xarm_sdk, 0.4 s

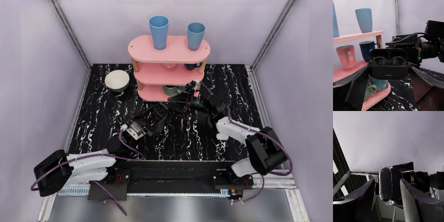R 253 8 322, 24 96 17, -5 19 -98, 43. L 203 57 318, 59 -62 52, -67 -74 -11, 68. Camera -167 14 973, 50 1 -87, 1 -100 -1
right.set_servo_cartesian([252.5, 8.2, 322.4, -79.9, 5.5, -12.8])
right.set_gripper_position(421)
left.set_servo_cartesian([203.4, 57.3, 318.4, -12.1, -58.0, 148.0])
left.set_gripper_position(668)

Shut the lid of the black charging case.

right.set_servo_cartesian([243.2, 16.3, 325.8, -80.1, 5.4, -12.5])
right.set_gripper_position(433)
left.set_servo_cartesian([204.0, 56.4, 316.4, -12.5, -58.5, 148.2])
left.set_gripper_position(272)
